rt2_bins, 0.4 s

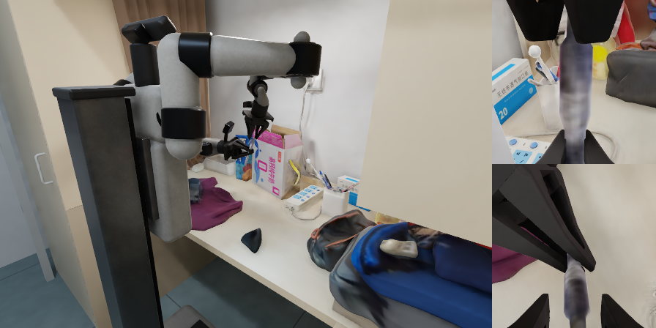R 380 -16 291, 3 29 -96, 89 -45 -11, 26. L 381 -3 228, 27 -96 -2, -95 -26 -14, 8. Camera -359 -616 526, 71 61 -34, 65 -76 0

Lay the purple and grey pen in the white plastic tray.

0 128 127 129 128 128 128 180 128 128 127 129 128 128 255
